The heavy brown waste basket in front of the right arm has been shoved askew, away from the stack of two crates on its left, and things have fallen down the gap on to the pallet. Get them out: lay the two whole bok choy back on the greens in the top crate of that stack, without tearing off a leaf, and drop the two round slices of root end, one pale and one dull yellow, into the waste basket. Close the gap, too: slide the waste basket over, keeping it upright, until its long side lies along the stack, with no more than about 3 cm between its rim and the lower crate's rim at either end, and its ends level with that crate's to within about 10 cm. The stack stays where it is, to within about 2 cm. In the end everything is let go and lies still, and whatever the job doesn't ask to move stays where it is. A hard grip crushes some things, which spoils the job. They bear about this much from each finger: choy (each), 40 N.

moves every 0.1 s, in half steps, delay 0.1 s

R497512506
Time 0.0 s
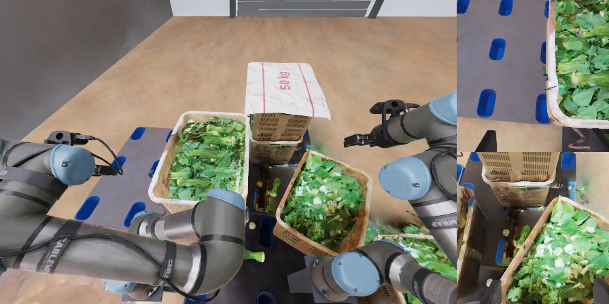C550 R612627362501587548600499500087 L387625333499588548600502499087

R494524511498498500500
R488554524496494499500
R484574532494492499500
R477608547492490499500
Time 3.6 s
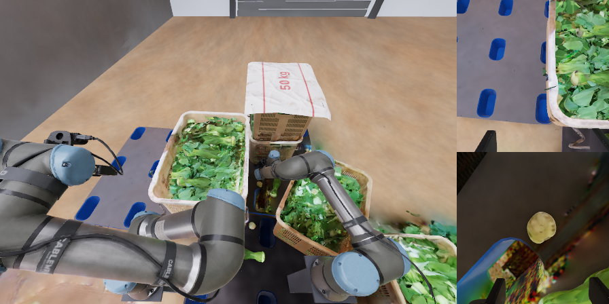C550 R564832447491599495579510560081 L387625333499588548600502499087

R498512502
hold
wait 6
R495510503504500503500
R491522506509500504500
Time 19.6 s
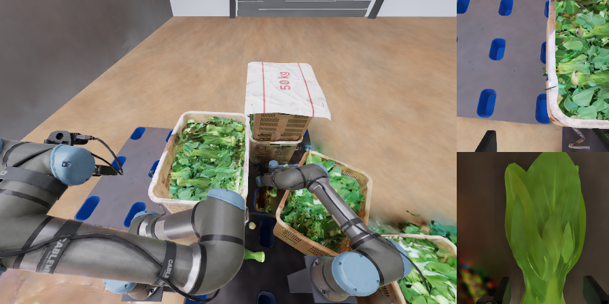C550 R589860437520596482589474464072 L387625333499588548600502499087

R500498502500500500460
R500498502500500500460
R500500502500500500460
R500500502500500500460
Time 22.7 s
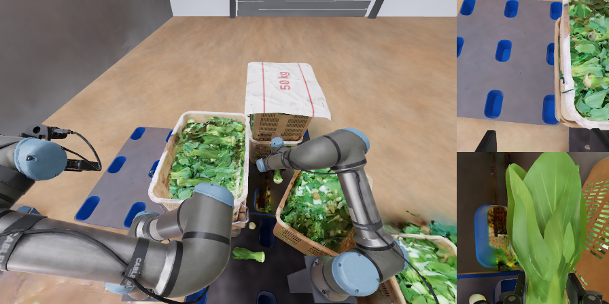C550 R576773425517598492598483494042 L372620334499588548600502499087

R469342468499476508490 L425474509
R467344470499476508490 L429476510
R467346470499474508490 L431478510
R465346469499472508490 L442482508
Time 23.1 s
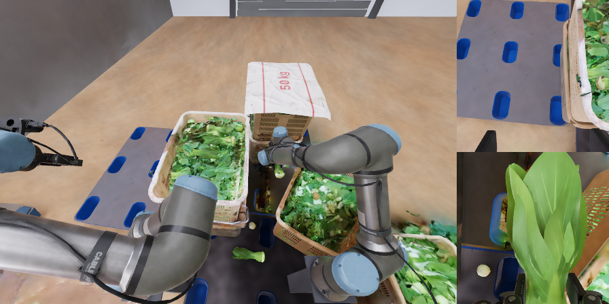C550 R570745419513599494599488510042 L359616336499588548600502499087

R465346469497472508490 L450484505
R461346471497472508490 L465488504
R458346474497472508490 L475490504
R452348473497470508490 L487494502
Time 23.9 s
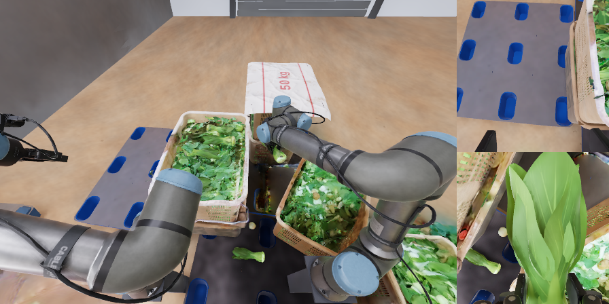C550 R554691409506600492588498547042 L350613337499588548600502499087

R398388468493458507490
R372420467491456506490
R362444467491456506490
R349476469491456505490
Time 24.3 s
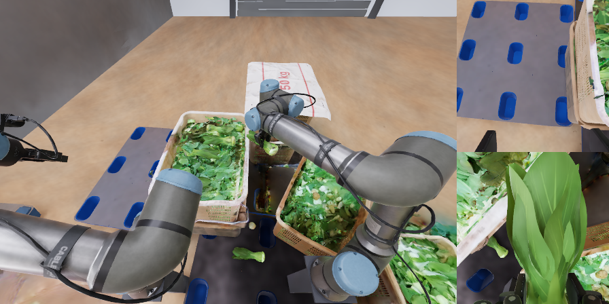C550 R534672404504599489573504568042 L350613337499588548600502499087

R347488469491458505490
R347510469493460505490
R347522469493460505490
R353542470495460505490
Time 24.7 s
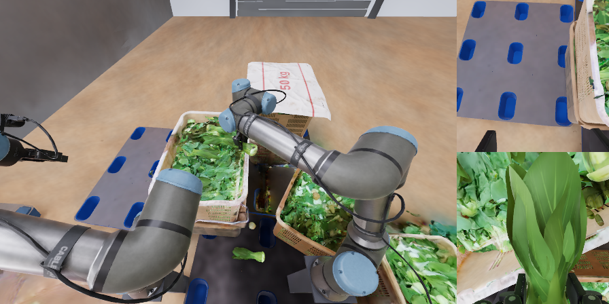C550 R506671398505599485552510585042 L350613337499588548600502499087

R355552470495460505490
R363568470497462506490
R367578472497464506490
R381590475499468506490
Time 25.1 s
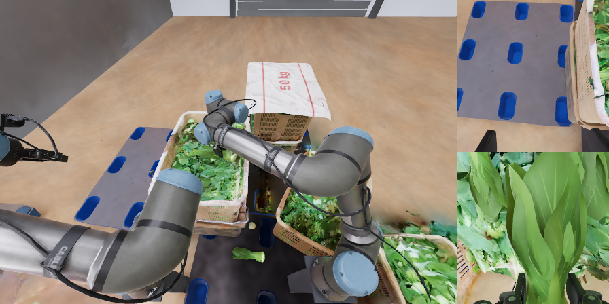C550 R480681393505599484529514595042 L350613337499588548600502499087

R388596480501472506490
R415588485501478504490
R432578492501482504490
R460558497502488502490
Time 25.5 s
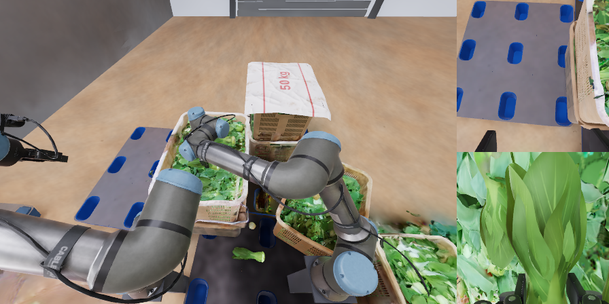C550 R461698390505599485512514598042 L350613337499588548600502499087

R468546498502492502490
R482530499
R486526498
R494512499
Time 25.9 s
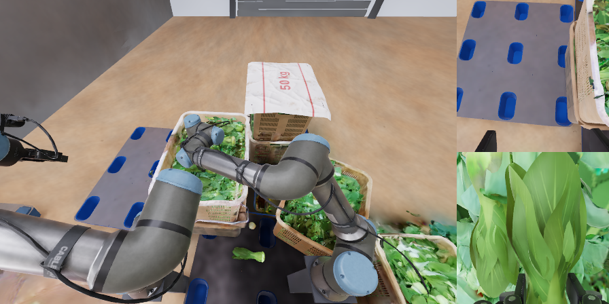C550 R456706390504599486507514599042 L350613337499588548600502499087

R496504499
hold
hold
hold
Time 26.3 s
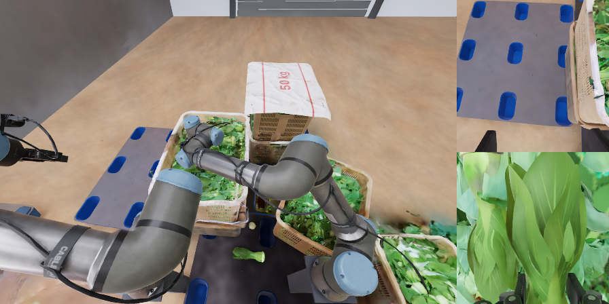C550 R455707390504599486507513599042 L350613337499588548600502499087

hold
R500500498500498500517
R500500498500498500517
R500500498500498500517
R500500500500500500512
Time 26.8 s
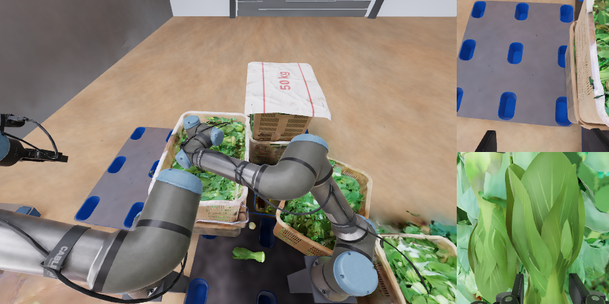C550 R455707390504599486506514599053 L350613337499588548600502499087

hold
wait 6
R502486500
R502474502502500500500
R523450498504500501500
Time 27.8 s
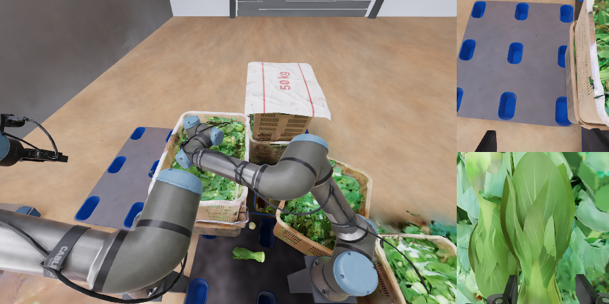C550 R455707390504599486506514599059 L350613337499588548600502499087

R540436493508500503500
R577422479508502503500
R598420473508502503500
R622422463508502503500
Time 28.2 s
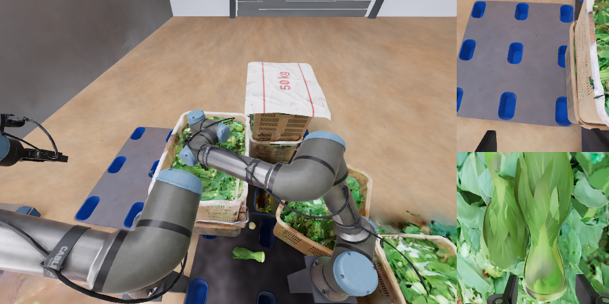C550 R464695387503599490506510599059 L350613337499588548600502499087

R629428460507502505500
R634438457509500506500
R636446455507500505500
R639462452508500503500
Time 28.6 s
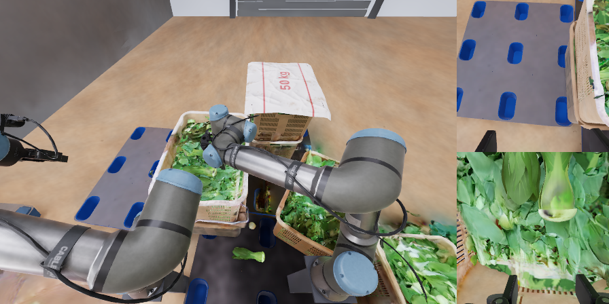C550 R488683380500600495507505600059 L350613337499588548600502499087

R641470450507502505500
R640498446507502505500
R638516443507500505500
R624554445506500503505
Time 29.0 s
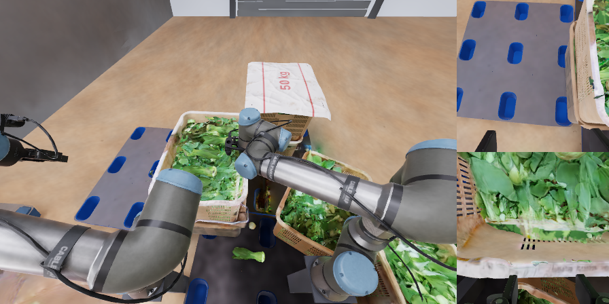C550 R514680370497600499508501600059 L350613337499588548600502499087

R613576445506500503505
R597604446504500503507
R586612448
R572622450502498502500
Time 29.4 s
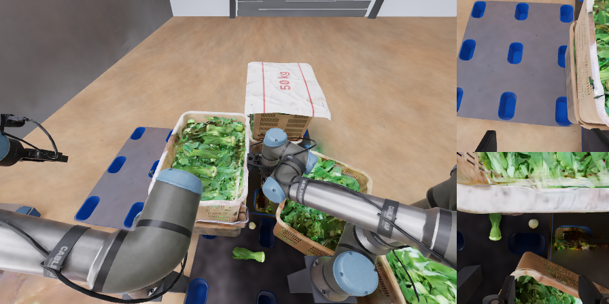C550 R534694360496600502508499600065 L350613337499588548600502499087

R564628450
R552632448502500502500
R546636447
R534632447502500500506
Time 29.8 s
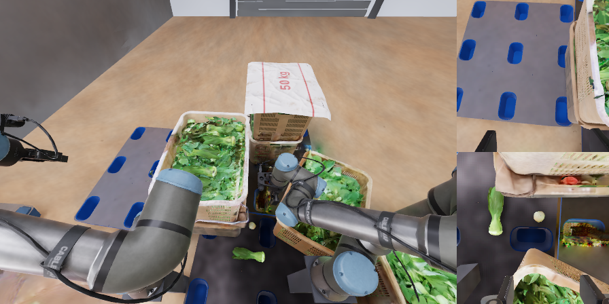C550 R545718350494600503507498600066 L350613337499588548600502499087

R527626450504500499506
R515616452504500499507
R510610455
R498604453503500496500
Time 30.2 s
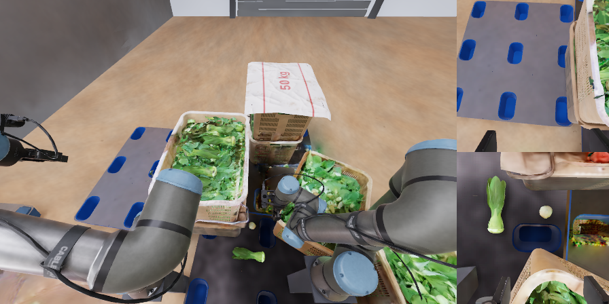C550 R550741341494600505507495600073 L350613337499588548600502499087

R492602452505502495500
R479600446505502493500
R474602442505502495500
R459604432507502493500
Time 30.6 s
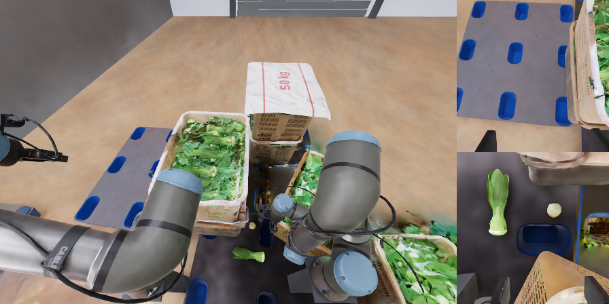C550 R547760332497600508508492599074 L350613337499588548600502499087

R453606424510504492500
R442606416512504490500
R436604413514504492500
R431602408516504493500
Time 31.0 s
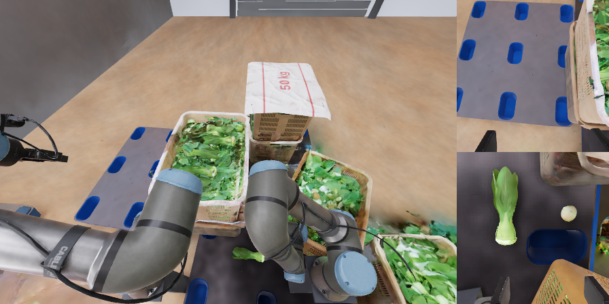C550 R538779318502599514509486599074 L350613337499588548600502499087

R429600408516504493500
R431598410516504491500
R432596415518504491500
R444584429518504493500
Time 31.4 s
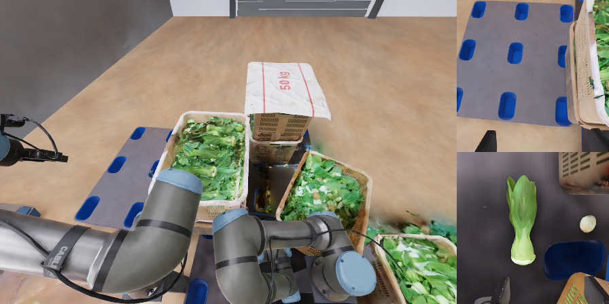C550 R525797301508597524511475596074 L350613337499588548600502499087

R453574443516504493500
R477554471511504494500
R490542488509504495500
R502520502506502499500
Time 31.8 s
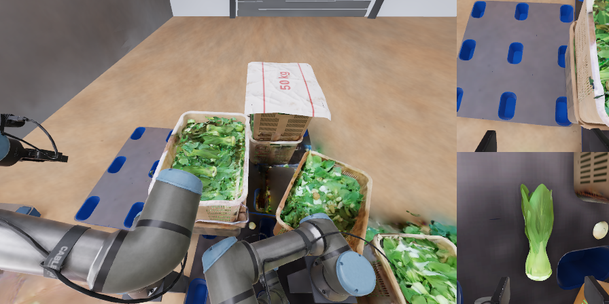C550 R518809292513594532512466593074 L350613337499588548600502499087

R500510500
hold
hold
hold
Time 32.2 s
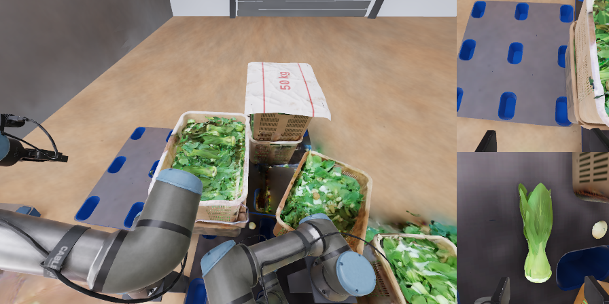C550 R518811292513593534512464593074 L350613337499588548600502499087

hold
R503512505
R507522507
R513548517
R519566522
R523590531
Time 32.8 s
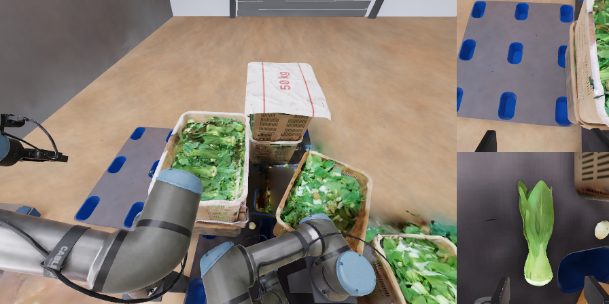C550 R519817294513593534512464593074 L350613337499588548600502499087

R527598533500502498500
R526606535
R526606535
R524602535
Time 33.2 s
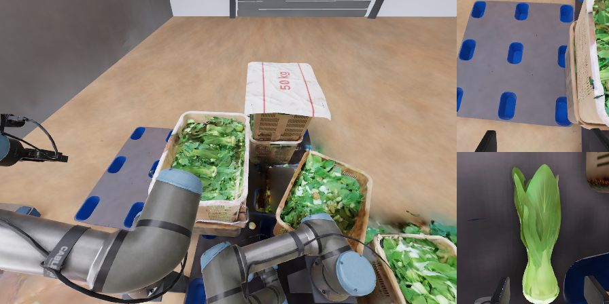C550 R524835300514593534513464592074 L350613337499588548600502499087

R522596534
R517578529
R514562523
R509544516
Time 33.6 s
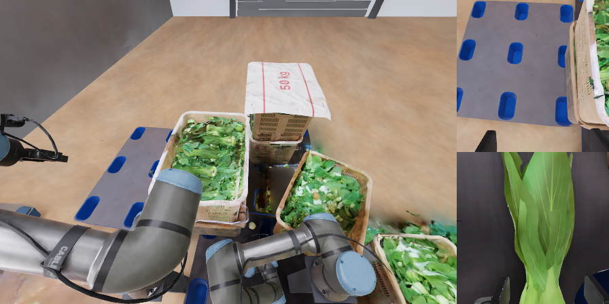C550 R527851306514593534513464592074 L350613337499588548600502499087

R506536513
R502524511
R503520509
R503510505
